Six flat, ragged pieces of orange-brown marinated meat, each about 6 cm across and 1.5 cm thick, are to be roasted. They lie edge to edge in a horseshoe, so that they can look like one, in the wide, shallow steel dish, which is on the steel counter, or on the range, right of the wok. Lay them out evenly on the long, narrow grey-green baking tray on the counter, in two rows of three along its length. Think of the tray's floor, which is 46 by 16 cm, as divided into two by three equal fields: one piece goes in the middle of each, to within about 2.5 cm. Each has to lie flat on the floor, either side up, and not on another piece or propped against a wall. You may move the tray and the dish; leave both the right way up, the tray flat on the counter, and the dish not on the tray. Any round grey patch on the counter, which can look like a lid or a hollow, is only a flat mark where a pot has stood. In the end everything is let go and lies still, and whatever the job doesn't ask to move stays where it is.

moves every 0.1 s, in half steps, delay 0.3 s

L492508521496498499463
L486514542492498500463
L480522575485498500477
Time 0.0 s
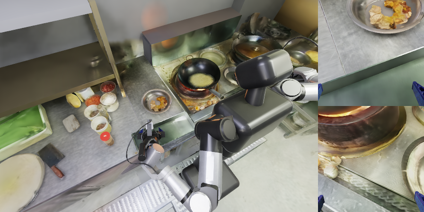C558 R689719445432557545555500583104e722641359 L485720343494556582600500507103e536669244

L472530594482496499495
L476532610480498498500e368478582
L473538613478496498500e373488605
L480534619477496500500
L484534618477494500500
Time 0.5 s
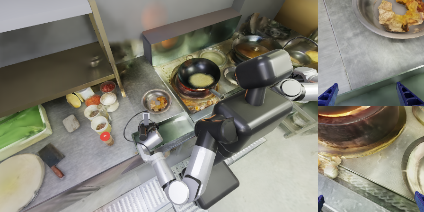C558 R689719445432557545555500583104e722641359 L479726359491566574599499512068e517664253

L502530620478494498500
L518528622476494497500
L544526619478496496500
L560524614478496496500
L549536602478494496500
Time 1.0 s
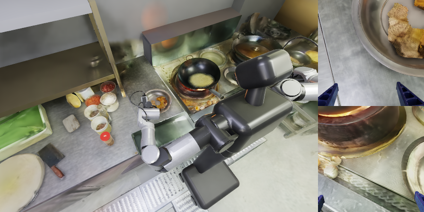C558 R689719445432557545555500583104e722641359 L476737388489581557598500520068e493667286

L533544599480494496500
L512544572484494497500
L503536553488496497500
L495520524494496498500
L498504508
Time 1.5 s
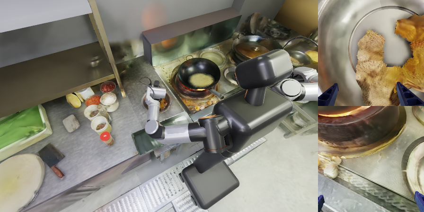C558 R689719445432557545555500583104e722641359 L487746414490591540597500524068e495680322

L496498501
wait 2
L493520510499496502500
L488544519499492502500
L495556515498492499500
L495556511500494500500
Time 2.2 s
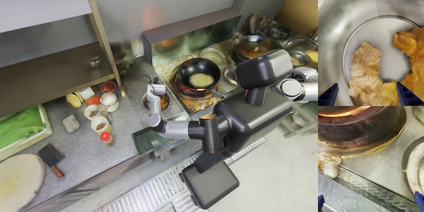C558 R689719445432557545555500583104e722641359 L487751419490593536596500527068e499681332

L496540505
L499524498
L499516498
L501514496
L501512496
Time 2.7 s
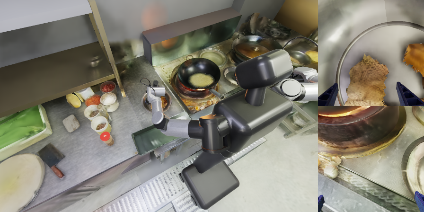C558 R689719445432557545555500583104e722641359 L485762423488592536595500531068e504684336

L501512498
L502514499
L501514498
L501508498
L501506496
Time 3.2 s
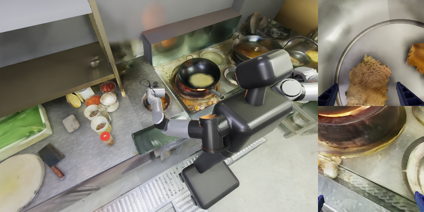C558 R689719445432557545555500583104e722641359 L485764423488592536595500531068e505685337

L502506494
L502506494
L502506494
L502506494
L501506496
L501506496
L501500496498500499460
L501496498498500499460
L499496498498500499470
L498498499500500500479
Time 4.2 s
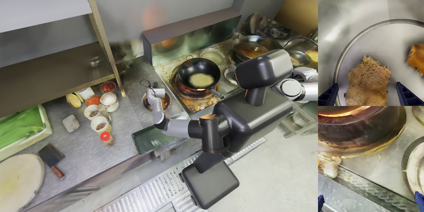C558 R689719445432557545555500583104e722641359 L485765423488592537595500531061e505685337

L498498501500500500480
L498498501500500500480
hold
hold
hold
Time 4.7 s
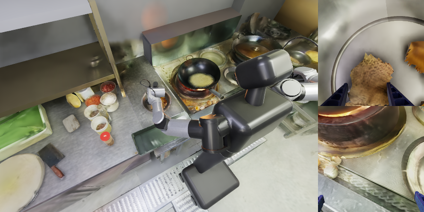C558 R689719445432557545555500583104e722641359 L485765422488593535595500531046e505685337

hold
L499474502
L500452500
L497416497
L498396487500498500490
L490410449502496501490
L485436414502496501490
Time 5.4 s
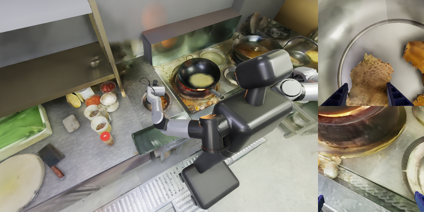C558 R689719445432557545555500583104e722641359 L485758422489593535595500532046e503683335

L479476381
L481492380498498499490
L480504375498496499490
L480502377500496500490
L481504373498496499490
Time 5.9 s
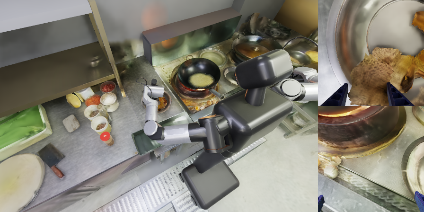C558 R689719445432557545555500583104e722641359 L481742402487593534594500535046e493676316

L481502373498496499490e510458386
L479506373498496499490e519454391
L477510372498494499490
L479518379496494499490
L481526386
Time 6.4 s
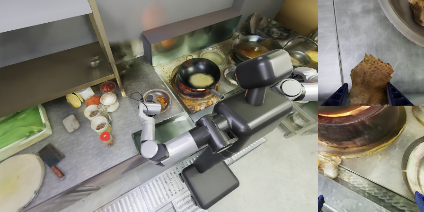C558 R689719445432557545555500583104e722641359 L475742371487593533592500538046e492667286

L484528412
L490526435498496499490
L494514469
L497506489
hold
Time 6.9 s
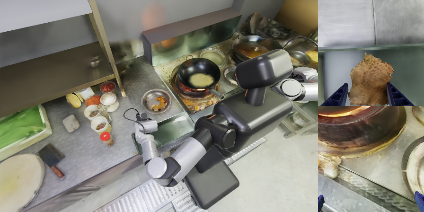C558 R689719445432557545555500583104e722641359 L470747344486594532591500541046e500660267

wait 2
L500518500
L500536500
L503554503
L503562503
L504554501
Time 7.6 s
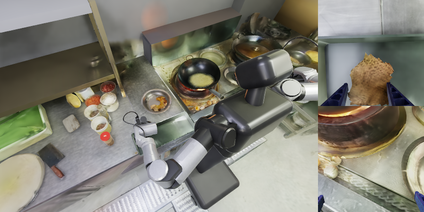C558 R689719445432557545555500583104e722641359 L470751342486594531591500541046e501661265

L502542501
L499520504500500500514
L499506502500500500514
L499500502500500500511
hold
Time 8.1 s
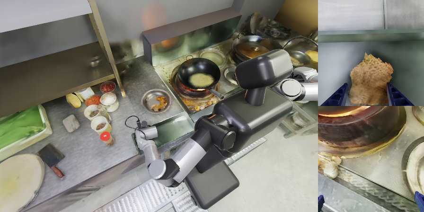C558 R689719445432557545555500583104e722641359 L470763342486594531591500542046e502669267

hold
hold
L499476502
L499450502
L504416514503492503500
L510398522503482503500
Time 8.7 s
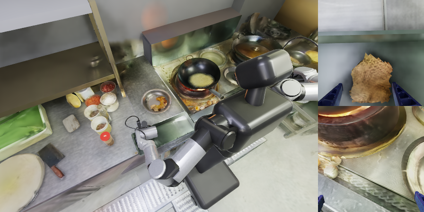C558 R689719445432557545555500583104e722641359 L470763342486594531591500542058e502668268

L526420566505478504516
L540452604507476504516
L551478623507480504509
L550490627505480504500
L554498628505480504500
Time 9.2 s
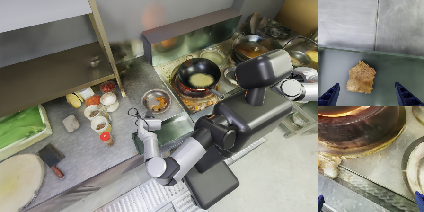C558 R689719445432557545555500583104e722641359 L473744351479593530583500556068e499662271

L551496632505480504500
L550496627505480504500
L548496627505478504500
L549498625503478503500
L549498625503478505500
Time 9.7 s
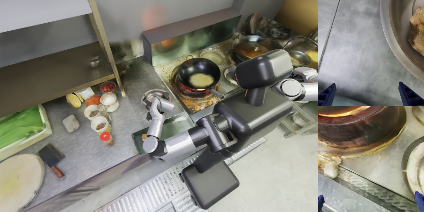C558 R689719445432557545555500583104e722641359 L485743382469591529569500572073e495679301

L547504622503476505500
L546510620503476505500
L541528610503476505500
L537542601503476505500
L525546570499482504500
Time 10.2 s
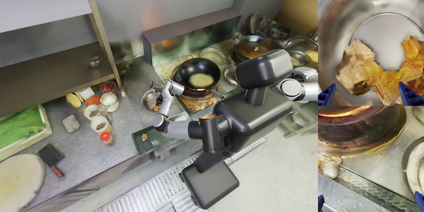C558 R689719445432557545555500583104e722641359 L498743415460589524552500586073e507687336

L516540546499486504500
L503522520499492502500
L501506504
hold
hold
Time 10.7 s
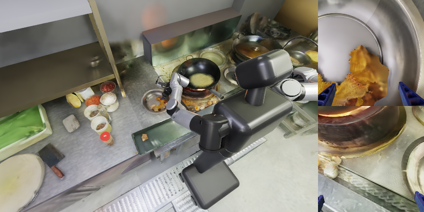C558 R689719445432557545555500583104e722641359 L506752434454587519538500593073e526685358

hold
L486514504
L472530509
L476540505
L484542504
L490536493499500502492
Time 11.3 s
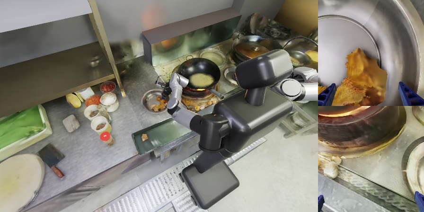C558 R689719445432557545555500583104e722641359 L503755436454587519538500593073e527684359

L491528483499500502492
L494522486500500500490
L496514491500500500494
L499506496500500500468
L499504496498500499470
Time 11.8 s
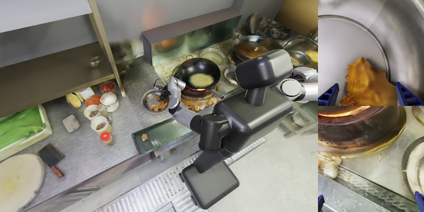C558 R689719445432557545555500583104e722641359 L500763435454587519537500593065e529685359

L499502498500500500481
L501502498500500500482
L501502498500500500482e495494503
hold
hold
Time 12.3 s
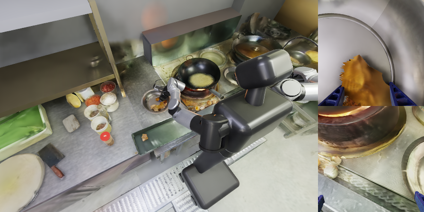C558 R689719445432557545555500583104e722641359 L500764434454587519538500593051e529686359

hold
hold
L501478498
L501454498
L495416494500506500490
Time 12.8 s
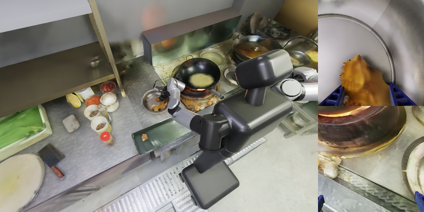C558 R689719445432557545555500583104e722641359 L500764434454587519538500593051e527685358

L496392486500514500490
L462412460502520499490
L436442435502522499490
L411476413500518500490
L413490418501520498490
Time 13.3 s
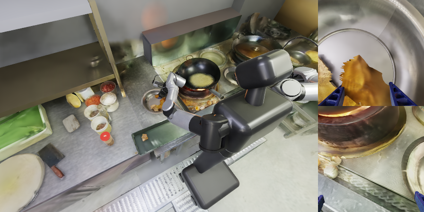C558 R689719445432557545555500583104e722641359 L498747430455587521543501590051e517683352

L409498411500520500490
L411496411500518500490
L425500399501520498490
L434500391501520498490e471474373
L461502378498520499490e483468368
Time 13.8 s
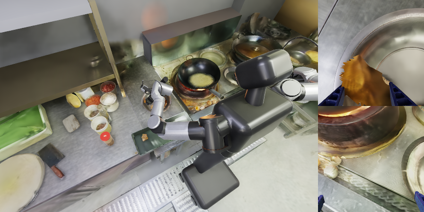C558 R689719445432557545555500583104e722641359 L475741409460587529559500581051e497680325

L483502374498522499490
L510504374498522499490
L529504373498520499490
L549506375499520498490
L559508378497520497490e544428394
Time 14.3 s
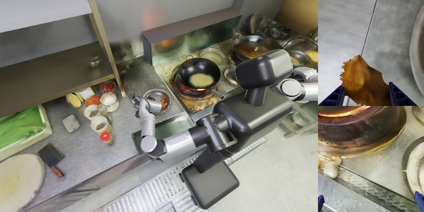C558 R689719445432557545555500583104e722641359 L463741380467587536574500567051e492670292

L561512376496520499490e562458395
L555512376499518498490
L540522378497516497490
L524530384497514497490
L509532411499510498490
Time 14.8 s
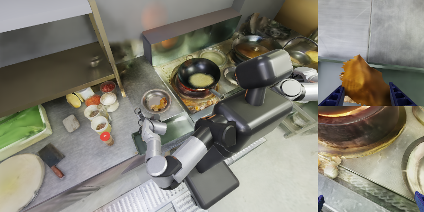C558 R689719445432557545555500583104e722641359 L475742349475587541586500552051e501652264

L495530432498506499490e527484481
L497518468
L501508488
L503502503
hold
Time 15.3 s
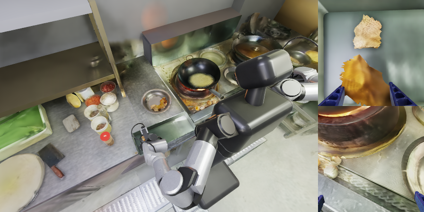C558 R689719445432557545555500583104e722641359 L478748326480588543591501541050e514646251

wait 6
L502516499
L502534499
L502548499
L502556501
L502548501
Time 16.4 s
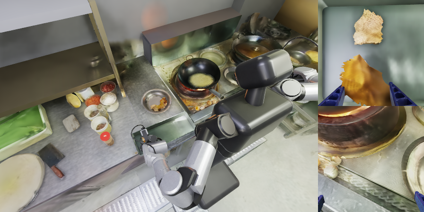C558 R689719445432557545555500583104e722641359 L478751326480588543591500541050e514647251

L500538500
L500520500500500500514
L501508498500500500514
L500502500500500500511
hold
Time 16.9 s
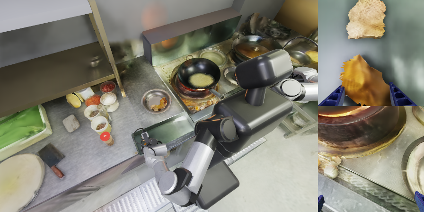C558 R689719445432557545555500583104e722641359 L479762326480588542591500542051e513656252

hold
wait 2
L500474500
L500450500
L506416516504502501500
L511396528
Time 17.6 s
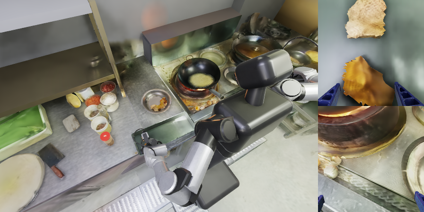C558 R689719445432557545555500583104e722641359 L479762326480588542591500542063e513656252

L524422574505504504500
L534458610505506504500e467542526
L544480634508508502500
L542490635508506502500
L547496632508506502500
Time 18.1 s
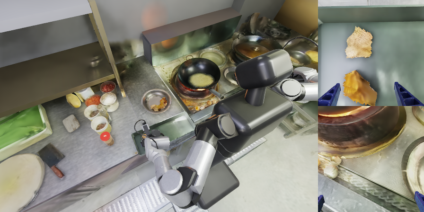C558 R689719445432557545555500583104e722641359 L481744335479587544591500542063e512648253

L544496634508506502500
L546496634506506502500
L542496633506506502500
L544494636508506502500e499602616
L540496633508504502500e513594620
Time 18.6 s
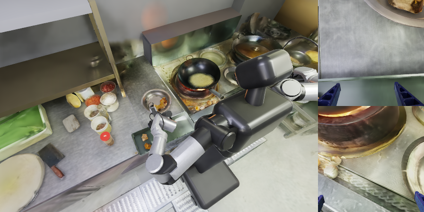C558 R689719445432557545555500583104e722641359 L492742369479584549592500539063e498665273

L543502631508504502500
L539508628506504502500
L538528619504504501500
L531542609505502504500
L525546578
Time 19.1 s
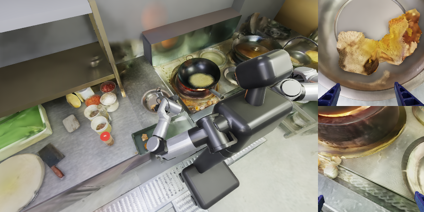C558 R689719445432557545555500583104e722641359 L503743402480581555594500535063e499688302

L516542553502502501500
L505524526e520516516
L500508506e512510503
hold
hold
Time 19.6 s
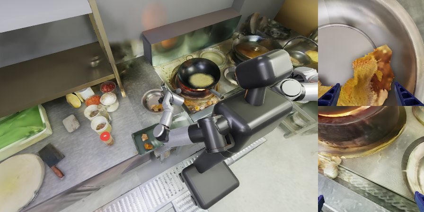C558 R689719445432557545555500583104e722641359 L509752424480579558594500533063e507696321

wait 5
L498512514500498500500
L494526527
L497534526500498500500
L495538517
L492536506500498500496
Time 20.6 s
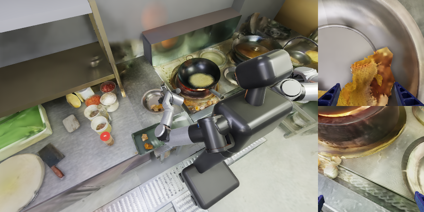C558 R689719445432557545555500583104e722641359 L509754426479579558594500534063e509697323

L484528499
L489520495500500500491
L493514496500500500493
L497508497500500500468
L499504498500500500471
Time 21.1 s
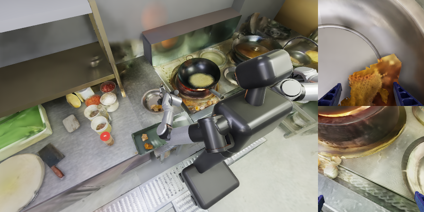C558 R689719445432557545555500583104e722641359 L506762428478579558594500535059e512699325

L500502500500500500481
L500502500500500500481
L500502500500500500482
hold
L501478498
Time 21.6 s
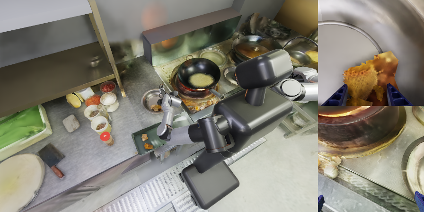C558 R689719445432557545555500583104e722641359 L506764428478578558594500535045e512699325

L501456498
L499418498500502500490
L498394491
L497404453502504501490
L499430416501506498490
L498470387e477490395
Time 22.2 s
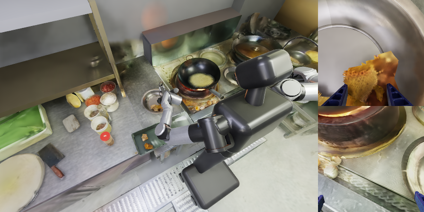C558 R689719445432557545555500583104e722641359 L506754426479580556594500535044e508696322

L497486382500504500490e488492384
L497500374498504499490
L498496379498504499490
L498502379498504499490
L498504379498504499490
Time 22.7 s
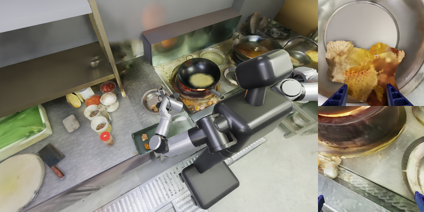C558 R689719445432557545555500583104e722641359 L504742401481580556595500532044e501690301

L497516382496504499490
L499524391e542444392
L498528416498502499490e545464419
L498526437
L496512470
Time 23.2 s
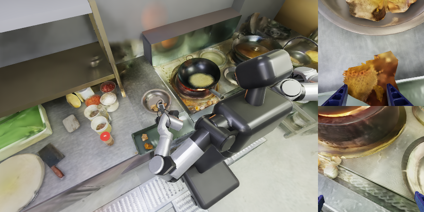C558 R689719445432557545555500583104e722641359 L503744371483581556596500528044e503677272

L499504489
L499496504
L499498502
L501498502
hold
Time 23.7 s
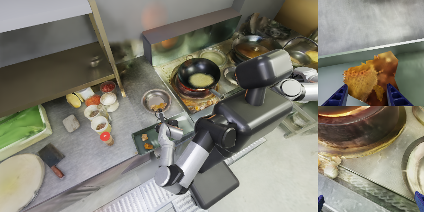C558 R689719445432557545555500583104e722641359 L503749360484582555596500528044e509672261

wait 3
L500516500
L499532498
L499550496
L501558498
L501552498
L501540498
L500522500500502500514
L500508500500502500514
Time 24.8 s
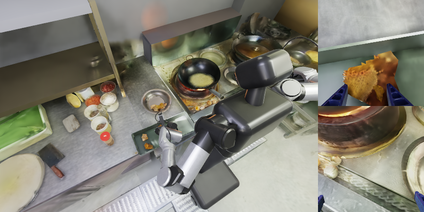C558 R689719445432557545555500583104e722641359 L503758360484582555596500528044e512677261

L500500500500500500511
hold
hold
hold
hold
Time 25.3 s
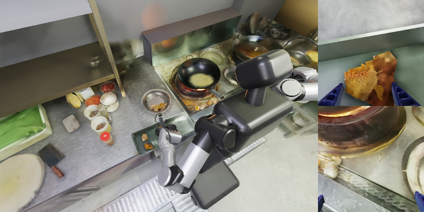C558 R689719445432557545555500583104e722641359 L503762360484582555596500527056e513679261

L500478500
L500456500
L500424513494512498500
L500404521490520497500
L480416567489530501510
L469446597485536500510
L451468617484532504506e440514633
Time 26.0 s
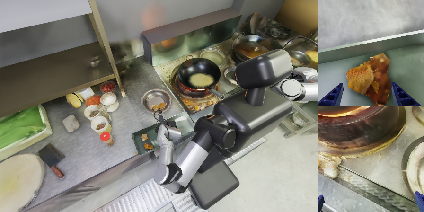C558 R689719445432557545555500583104e722641359 L503752361488584553597499523056e507672265

L450486621484528504500e466552636
L467492626485532500500
L469492626485534502500
L517500605482534503500
L561506583482536505500
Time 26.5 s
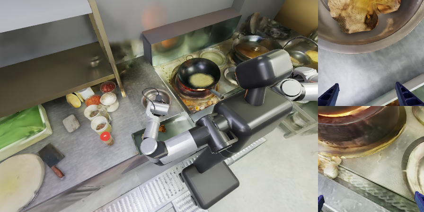C558 R689719445432557545555500583104e722641359 L496742385503591541600500493066e491669294

L564530573484536506500
L545550574485532508500
L520552558486522506500
L505538545491516504500
L493520523495506503500
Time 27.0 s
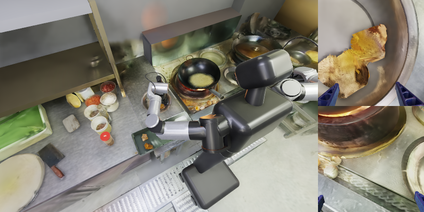C558 R689719445432557545555500583104e722641359 L505746409510596525592500460066e496676329

L496506507
hold
hold
hold
L504514501502494501500
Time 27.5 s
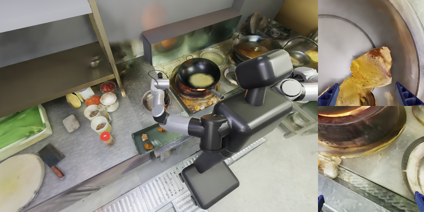C558 R689719445432557545555500583104e722641359 L506753417510598518588500452066e503677342

L506530502502488501500
L507540498498492499500
L503540497498494499500
L494536500500496500492
L487532502500498500492
L487522502498500499489
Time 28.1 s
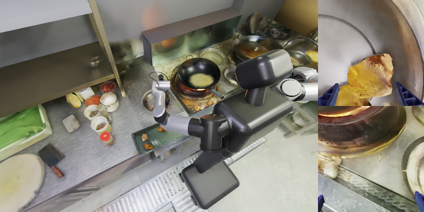C558 R689719445432557545555500583104e722641359 L507758418509598519590500457066e505679343

L491514502498500499493
L498506501500500500468
L500502500500500500471
L500502500500500500481
L500502500500498500482
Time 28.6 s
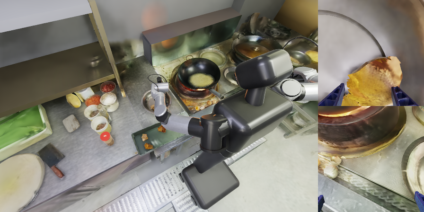C558 R689719445432557545555500583104e722641359 L505764418509598519591500457049e507681344

L501502498500500500482
hold
hold
hold
hold
